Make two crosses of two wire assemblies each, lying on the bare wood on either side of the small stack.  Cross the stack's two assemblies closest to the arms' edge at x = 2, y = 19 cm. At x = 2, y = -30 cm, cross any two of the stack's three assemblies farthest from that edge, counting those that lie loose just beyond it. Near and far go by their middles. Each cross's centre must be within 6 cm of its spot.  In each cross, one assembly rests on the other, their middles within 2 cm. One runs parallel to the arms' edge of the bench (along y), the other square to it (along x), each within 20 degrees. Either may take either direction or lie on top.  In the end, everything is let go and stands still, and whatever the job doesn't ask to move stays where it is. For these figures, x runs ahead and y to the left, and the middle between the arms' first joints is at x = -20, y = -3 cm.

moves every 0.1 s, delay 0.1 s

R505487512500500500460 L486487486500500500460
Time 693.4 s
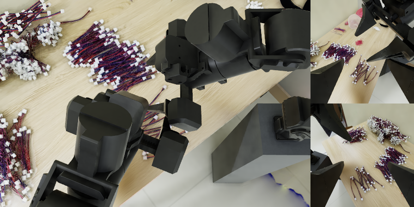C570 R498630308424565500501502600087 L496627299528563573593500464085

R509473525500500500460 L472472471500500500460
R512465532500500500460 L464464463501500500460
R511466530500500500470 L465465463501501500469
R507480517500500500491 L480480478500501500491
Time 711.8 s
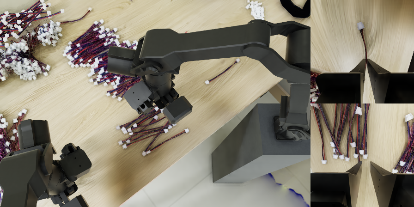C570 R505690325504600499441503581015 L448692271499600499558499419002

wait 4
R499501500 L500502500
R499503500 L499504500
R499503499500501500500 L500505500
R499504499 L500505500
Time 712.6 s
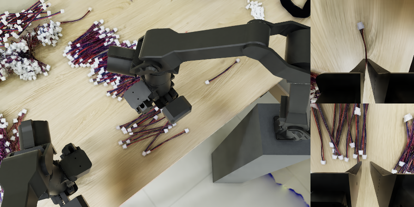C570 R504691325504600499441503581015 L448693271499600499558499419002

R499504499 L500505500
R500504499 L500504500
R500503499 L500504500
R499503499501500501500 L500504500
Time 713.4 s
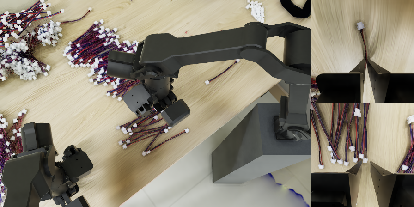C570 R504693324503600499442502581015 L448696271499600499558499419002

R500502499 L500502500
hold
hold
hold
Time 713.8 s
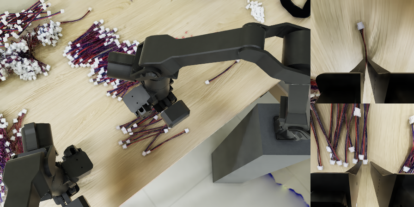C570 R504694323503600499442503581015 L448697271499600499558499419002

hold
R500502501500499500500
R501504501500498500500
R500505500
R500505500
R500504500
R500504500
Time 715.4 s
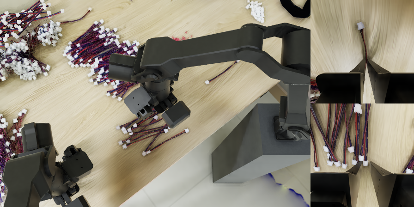C570 R504696324503600499440502580015 L448697271499600499558499419002

hold
R500501500500500501494 L500500500500500501514
R500502500500500501494 L500500500500500501511
L500501500500500500510
hold
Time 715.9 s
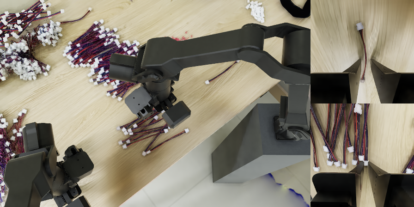C570 R504696324502600499440502580007 L448697271499600499558499419014

hold
hold
hold
R500501500500500500493
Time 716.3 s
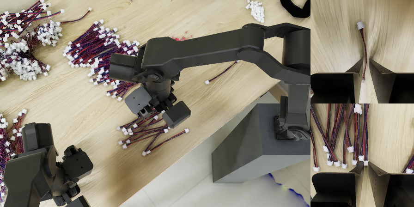C570 R504696324502600499440502580007 L448697271499600499558499419011

R500501500500500500493
R500498500
R499495501
R499490502 L500493500
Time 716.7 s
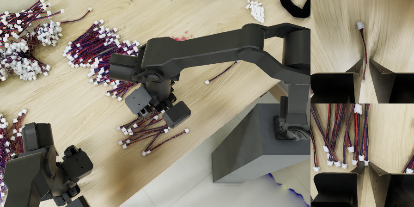C570 R504696324502600499440502580005 L448697271499600499558499419011

R499485501 L500487500
R500475501 L501476502501500500508
R502468502 L503468502501500500508
R509466505 L510466505
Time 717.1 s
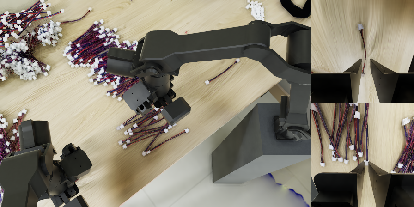C570 R504689324502600499441502580005 L449691271499600499558500419017

R516468508 L517469507
R511481506 L513482505
R504494502 L504493502
hold
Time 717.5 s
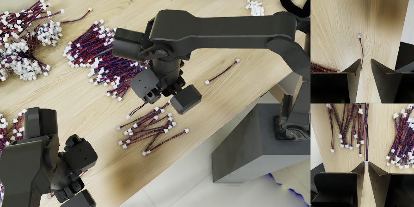C570 R508679327502600499440502580005 L453681273499600499558500419019

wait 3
R502499502500502500496
R509500506500508500496
R518500510500515500496
R527502513500523500496
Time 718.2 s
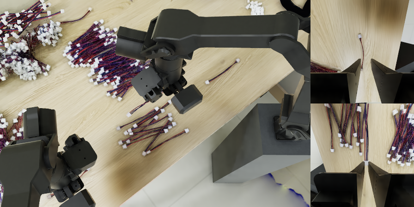C570 R510679328502600499446502584005 L453681273499600499558500419019

R534503515499530500496
R540504516499535500496
R545506514499539500496
R548508511500541500496
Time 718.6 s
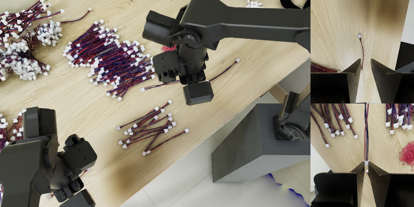C570 R524680334502600499486502599005 L453681273499600499558500419019

R549511507500542500496
R547513503500541500496
R544514500499540500496
R540513497499537500496
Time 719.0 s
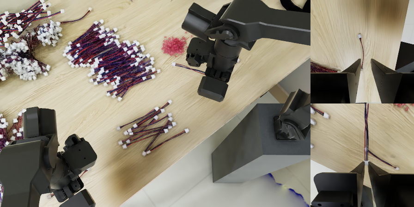C570 R542684337502600498542501591005 L453681273499600499558500419019

R535513495500533500496
R527512494500527500496
R520510495500520500496
R511506497500512500496
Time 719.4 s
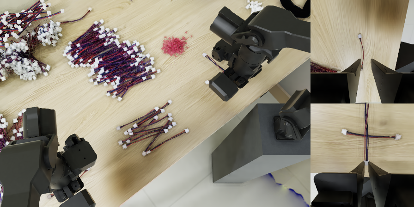C570 R555689336502600497577500564005 L453681273499600499558500419019

R504502498500504500496
hold
hold
hold
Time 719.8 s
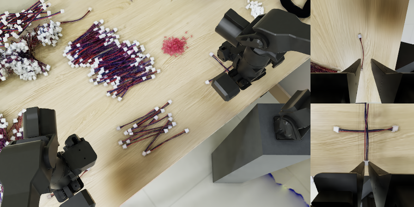C570 R557690335502600497581500559005 L453681273499600499558500419019

hold
L504500505
L515500518
L533500534
L552503544
L571507547
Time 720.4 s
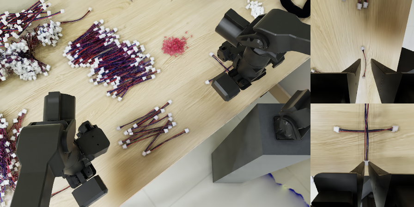C570 R557690335502600497581500559005 L462681283499600499558500418019

L584513542500500500500
L591517531
L587519518
L572517508500501500500
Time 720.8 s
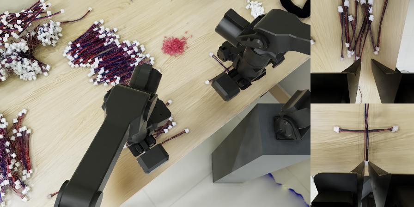C570 R557690335502600497581500559005 L494687298498600498558500418019

L545512503
L518505501
L503501500
hold
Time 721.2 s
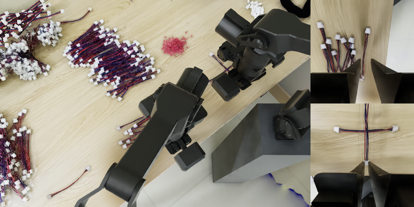C570 R557690335502600497581500559005 L510692300498600498557500418019

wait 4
R500502501 L501501500
R500503501 L501503499500502500500
R501504500 L502505500
R500504500 L501505500500502500500
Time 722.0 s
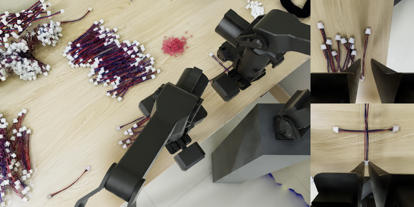C570 R557691335502600497581500559005 L510692300498600499556500417019

R500504500 L501505500
R500504501 L501505500500502501500
R500503500 L501504500
R500503500 L500503500
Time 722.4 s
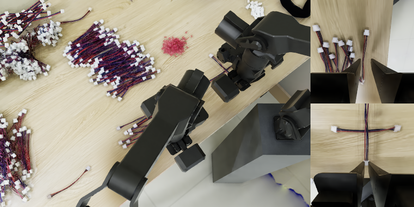C570 R557693335502600497581500559005 L511694300498600499554500416019

R500504500 L500503500
R500505500 L499504500
R500505500 L499504500
R500505500 L499503500
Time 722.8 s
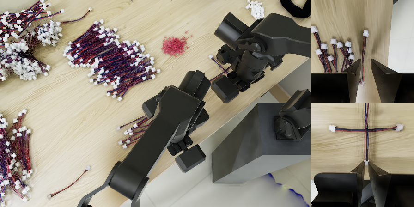C570 R557694335502600497581500559005 L511695300498600499554500416019

R500503501500501500496 L499503500
L499504500
L499505500
L500506500
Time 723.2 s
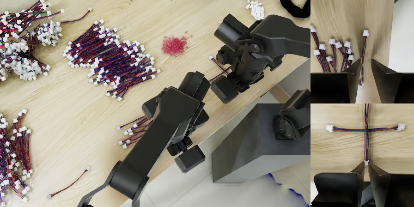C570 R557695335502600497581500559005 L511696299498600499554500416019

L499505501
L499505500
L499505500
L500500500
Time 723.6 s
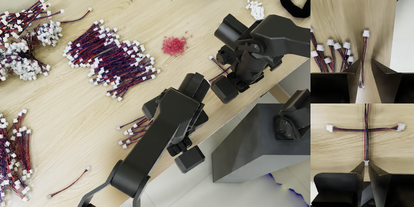C570 R557695335502600497581500559005 L511697299498600499554500416019

L500500500
L499501500
hold
hold
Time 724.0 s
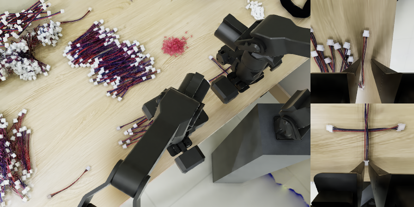C570 R557695335502600497581500559005 L511697299498600499554500416019

R500501500500500500517 L500501498
R500500500500500500517 L501501495
R500500500500500500515 L501501496500500500490
L500502497500500500490
L500501499500500500489
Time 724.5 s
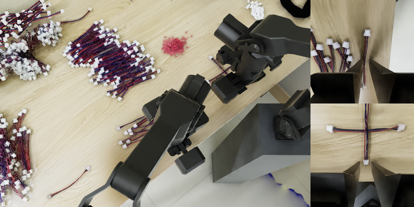C570 R557695335502600497581500559021 L511697299497600500554501416012

L500501499
hold
hold
L504499500
L509497500
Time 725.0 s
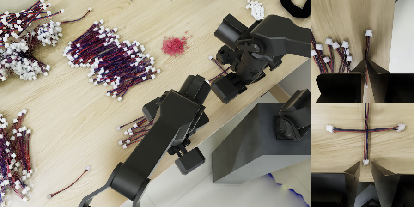C570 R557695335502600497581500559020 L511697299497600500554501416002

R500494500 L507491500
R500487500 L503485501
R500476501 L498475501
R502469502 L497467500
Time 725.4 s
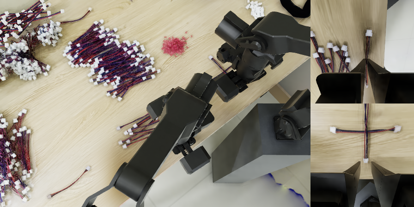C570 R557692336502600498581500559020 L514693299497600499554501416002

R506467510 L490466496
R510469516 L482468493
R507481512 L487481495
R503494503 L495494498
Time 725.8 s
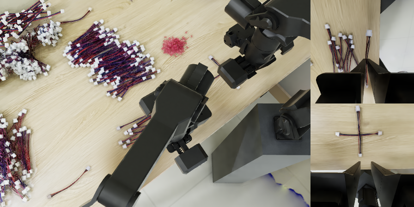C570 R559680340501600497581500558020 L509681297497600499554501416002

hold
hold
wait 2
L495500501500497500499
L480501503500488500499
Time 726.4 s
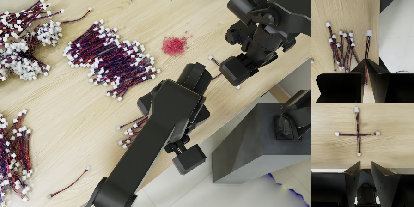C570 R560679340501600497581500559020 L509680297497600499554501416002

L461503503500476500499
L444504502500464500499
L432507496500456500499
L426509488500450499499
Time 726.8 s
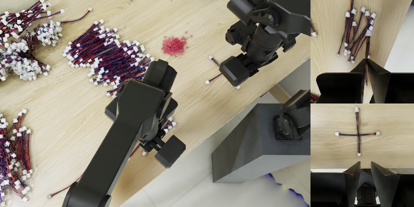C570 R560679340501600497581500559020 L495681297497600498576501435002

L424512479500447499499
L429513472500446500499
L437514466500448500499
L449513464500453500499
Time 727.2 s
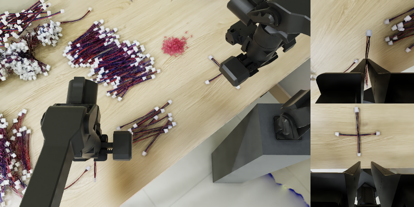C570 R560679340501600497581500559020 L462686287499600497599501511002

L460512466500460500499
L473510473500469500499
L484506483500481500499
L494502493500493500499
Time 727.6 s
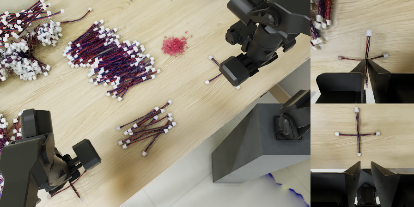C570 R560679340501600497581500559020 L448690274500600497581502559002

hold
hold
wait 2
L500504500
L500508500
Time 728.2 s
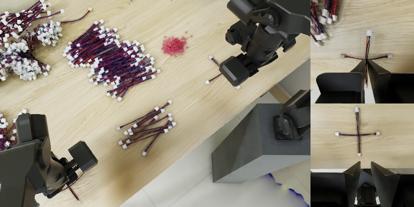C570 R560679340501600497581500559020 L447691273500600497579502562002

L500511500
L500511500
L500508500
L500506500
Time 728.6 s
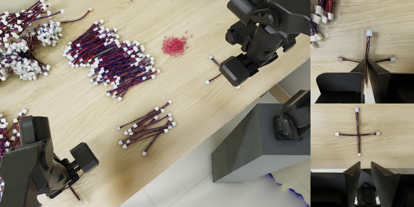C570 R560679340501600497581500559020 L447695273500600497579502562002

L500504500500500500514
L500502500501500500512
L500500500500500500510
hold
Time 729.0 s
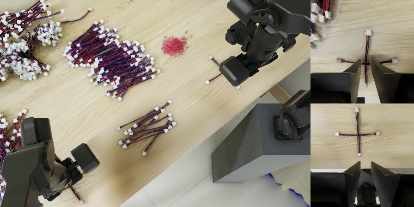C570 R560679340501600497581500559020 L447696273500600498579501561014

L500493500
L500487500
L500476500501500501515
L501469498501500501515
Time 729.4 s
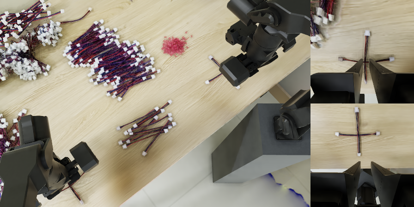C570 R560679340501600497581500559020 L447692273500600498579501561016

L503467490500500500506
L505469482
L507467477
L507464477
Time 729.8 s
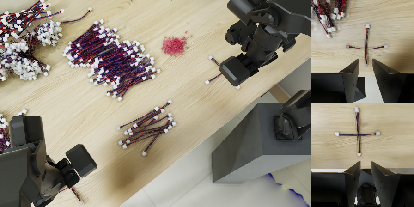C570 R560679340501600497581500559020 L449679268500600498579501561025

L504477486
L501492495
hold
hold
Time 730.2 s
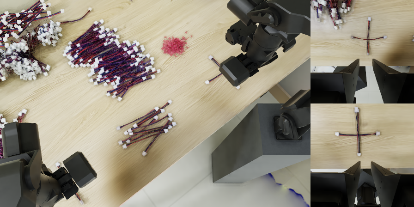C570 R560679340501600497581500559020 L450672264500600498579501561025

hold
hold
hold
hold
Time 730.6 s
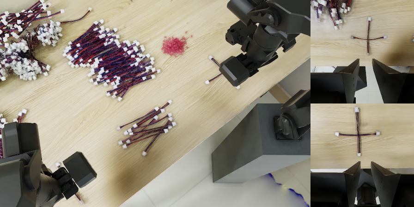C570 R560679340501600497581500559020 L450672264500600498579501561025

hold
hold
hold
hold
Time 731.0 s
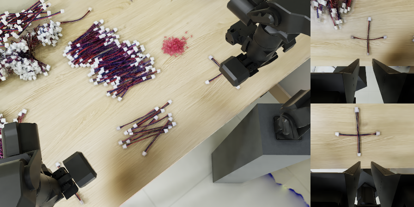C570 R560679340501600497581500559020 L450672264500600498579501561025

hold
hold
hold
hold
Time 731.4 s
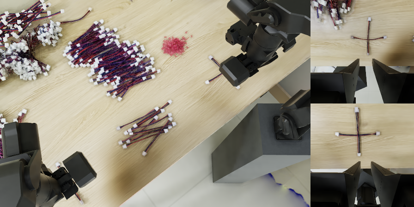C570 R560679340501600497581500559020 L450672264500600498579501561025

done
